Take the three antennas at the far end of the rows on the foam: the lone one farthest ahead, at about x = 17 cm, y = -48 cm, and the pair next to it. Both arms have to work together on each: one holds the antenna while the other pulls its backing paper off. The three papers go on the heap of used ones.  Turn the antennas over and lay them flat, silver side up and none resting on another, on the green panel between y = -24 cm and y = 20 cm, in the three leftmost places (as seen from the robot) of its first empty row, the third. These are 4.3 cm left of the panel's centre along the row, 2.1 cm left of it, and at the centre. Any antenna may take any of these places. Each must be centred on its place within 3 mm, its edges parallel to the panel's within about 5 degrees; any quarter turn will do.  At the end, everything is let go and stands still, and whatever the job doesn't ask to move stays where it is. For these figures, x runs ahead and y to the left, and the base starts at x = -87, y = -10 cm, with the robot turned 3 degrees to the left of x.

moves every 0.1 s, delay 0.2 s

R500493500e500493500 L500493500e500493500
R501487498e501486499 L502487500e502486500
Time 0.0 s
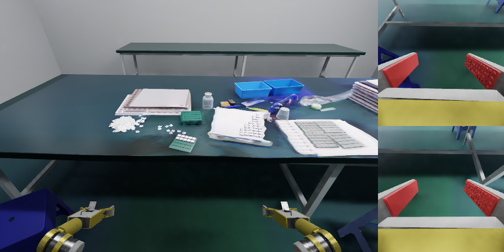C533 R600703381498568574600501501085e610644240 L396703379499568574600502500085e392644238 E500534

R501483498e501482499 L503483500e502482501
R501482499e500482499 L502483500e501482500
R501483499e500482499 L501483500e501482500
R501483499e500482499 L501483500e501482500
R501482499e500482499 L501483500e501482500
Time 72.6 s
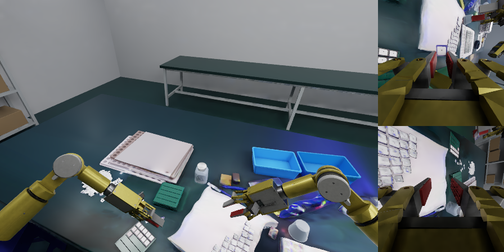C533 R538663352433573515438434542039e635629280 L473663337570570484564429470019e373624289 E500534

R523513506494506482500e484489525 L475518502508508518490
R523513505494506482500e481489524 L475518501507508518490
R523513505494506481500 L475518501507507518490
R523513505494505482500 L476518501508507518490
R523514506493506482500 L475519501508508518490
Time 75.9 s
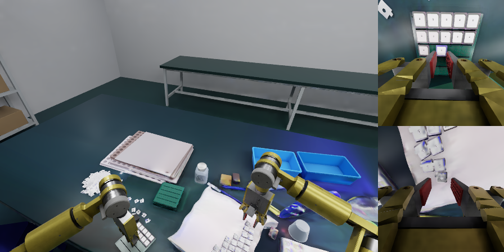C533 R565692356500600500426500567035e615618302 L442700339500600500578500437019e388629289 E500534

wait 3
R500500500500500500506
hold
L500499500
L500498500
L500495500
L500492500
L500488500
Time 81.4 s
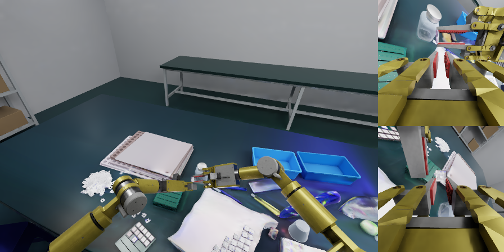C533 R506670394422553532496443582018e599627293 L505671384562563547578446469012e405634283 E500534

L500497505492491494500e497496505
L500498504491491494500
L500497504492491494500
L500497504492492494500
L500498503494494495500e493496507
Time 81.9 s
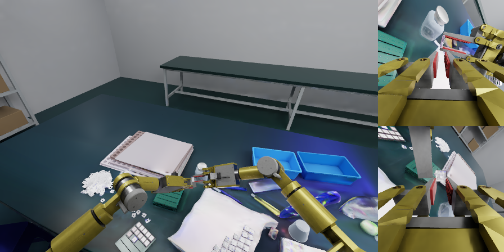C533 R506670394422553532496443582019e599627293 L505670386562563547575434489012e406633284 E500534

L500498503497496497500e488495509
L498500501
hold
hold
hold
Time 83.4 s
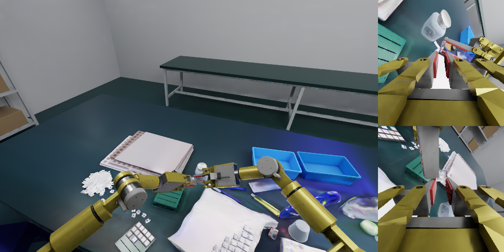C533 R506670394422553532496443582019e599627293 L505669387562562548571429500012e404631287 E500534

hold
hold
hold
hold
hold
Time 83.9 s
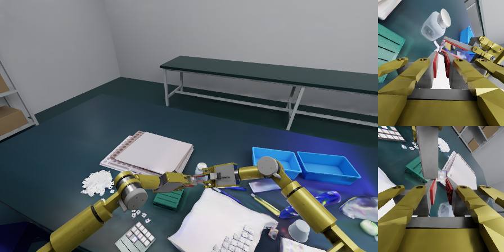C533 R506670394422553532496443582019e599627293 L505669387562562548571429500012e403631288 E500534

L500500500500500500488
L500500500500500500488
L500500500499500500493
hold
hold
hold
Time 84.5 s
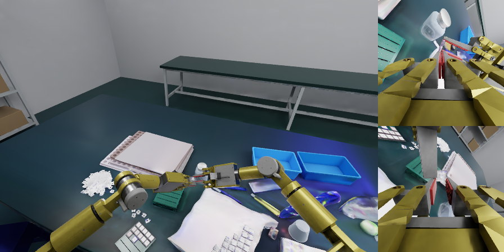C533 R506670394422553532496443582019e599627293 L505669387562562547571429500000e403631288 E500534

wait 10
L500500499
L500499499
L501499499
L503498498
Re510498502 L501497496e492498503
Re511498503 L499496495e489498503
L495494492
L492491490
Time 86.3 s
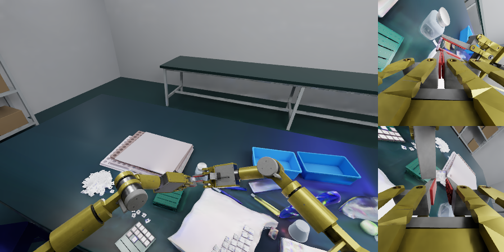C533 R506670394421553532496443582019e600627294 L506668386562562547570429501000e402631288 E500534

L484492491500499500500
L477494494499497500500
L462499502498494499500
Re509498502 L450504510497492498500
R500498496502499501490e511501498 L443507514496491498500
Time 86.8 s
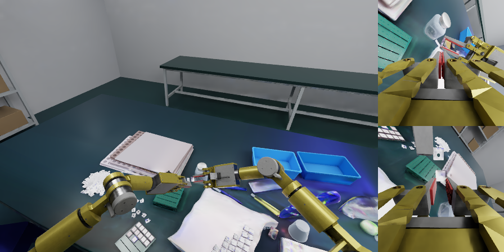C533 R506670394422553532495443582019e601627294 L498664383561563548570429504000e395632286 E500534

R501496493504498501490 L440508515496490498500
R499492486507496503490 L438508516495490498500
R497489480510494505490 L440508516495490499500
R498489477510493506490 L440507516496489499500e481499490
R498488476511493506490 L440508515496490498500e482499490
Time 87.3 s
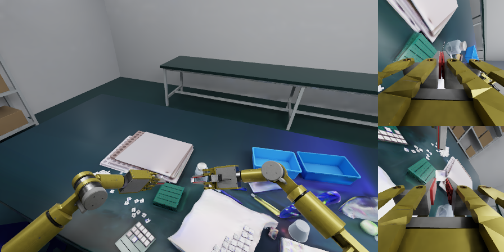C533 R506666390418547533493436576019e605629290 L467668390554564554565427521000e381633280 E500534

R498487476511493506490 L439508516496490498500
R498487475511493506490 L438508516496489498500
R498488476511493505490 L440507516496490498500
R497487476511493506490 L439508516495490499500
R497487476511493506490 L439507517496490499500
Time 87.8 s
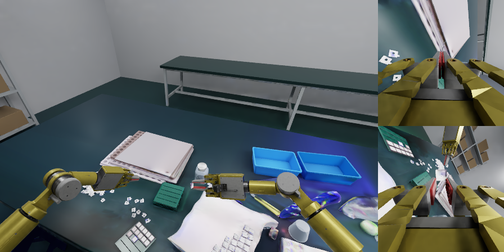C533 R505659378409530530492419559019e611635280 L434673398546567558556427539000e370631277 E500534

R498487476511493506490 L440506516496490498500
R498486476511492506490 L438507516495489498500
R497486477511492506490 L441506516496490498500e493490507
R497486477511493506490e495503492 L440507516496490498500e494489509
R497487476510493506490e495503492 L441507516496489498500
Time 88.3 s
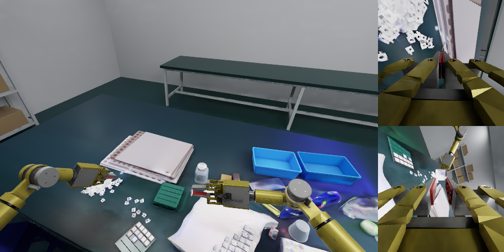C533 R504652365403514521494407537019e612638274 L402678406537571560544430556001e362625279 E500534

R497486476511493506490 L453511513497492499500
R498486477511493506490 L466515509498495499499
R498487478510493505490 L482520505499497500499
R497487479510493505490 L493524502
R498491485507495504490 L498519499
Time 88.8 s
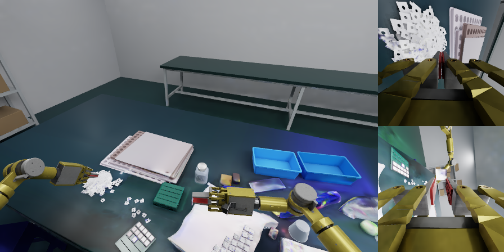C533 R503645352400501509501401515019e611640271 L377685413530573561534432565001e359620283 E500534

R499494491504497503490 L501512499
R499497496 L501506500
R499498499
hold
hold
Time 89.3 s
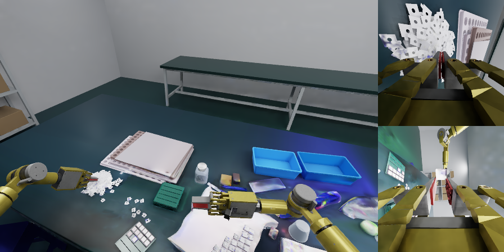C533 R503642346400495502505400505019e610640271 L375692413529574561534432566001e361620284 E500534

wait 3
L500499500500500500517
L500499500500500500517
L500499500500500500515
L500500500500500499505
hold
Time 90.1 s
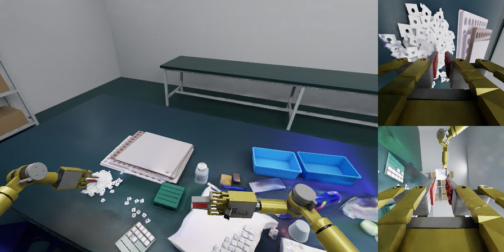C533 R503642346400494502506400505019e610640271 L375692413529574561534432565014e361620284 E500534

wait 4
L500498500
L500496500
L500487499
L501479499
L511474493501503498500
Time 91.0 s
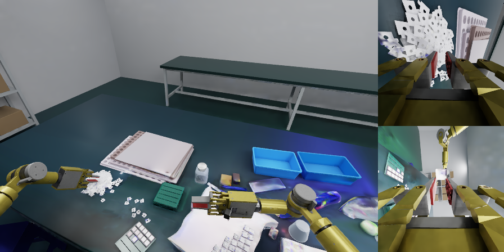C533 R503642346400494502506400505019e610640271 L377690413531573561533432565016e360620284 E500534

L521473486502506496500
L534476476503509494518
L545480469504512492518
L549482466505513491513
L548482466505512491500
